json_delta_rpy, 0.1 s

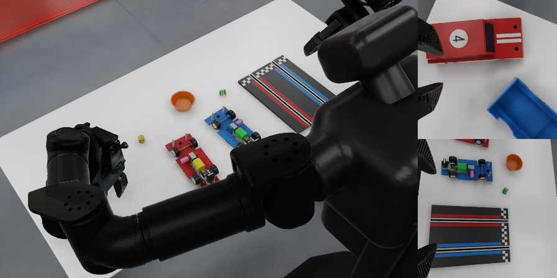R 383 -257 255, 37 21 -91, 8 -98 -19, 96. L 394 380 97, 0 1 -100, 43 -90 0, 43. Camera -280 566 1170, 51 -36 -78, -59 -81 -1

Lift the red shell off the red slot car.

{"left": {"position": {"x": 1.2, "y": -12.2, "z": -0.1}, "rotation": {"roll": 0.5, "pitch": 0.1, "yaw": -0.6}, "grip": 0.42}}
